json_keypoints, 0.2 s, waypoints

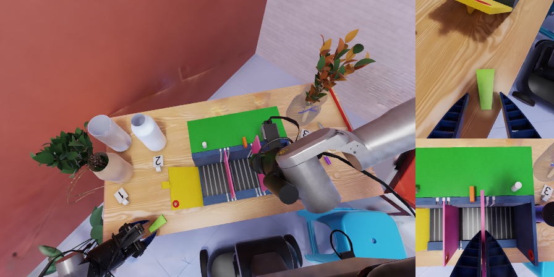R 351 -40 258, 42 -2 -91, -3 -100 0, 5. L 207 417 43, 32 -55 -77, -86 -50 0, 49. Camera 199 138 895, 37 -2 -93, -19 -98 -5
{"right": {"points": [300.5, -37.3, 367.3, 351.2, -27.0, 258.3, 350.3, -52.0, 258.4]}, "left": {"points": [168.6, 482.6, 135.6, 177.7, 399.4, 42.9, 237.2, 434.1, 43.2]}}

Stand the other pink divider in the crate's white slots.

{"right": {"points": [299.6, -37.5, 352.1, 349.3, -29.7, 242.7, 348.6, -49.7, 242.8]}, "left": {"points": [168.8, 482.6, 135.6, 177.4, 399.2, 42.9, 237.7, 434.3, 43.2]}}
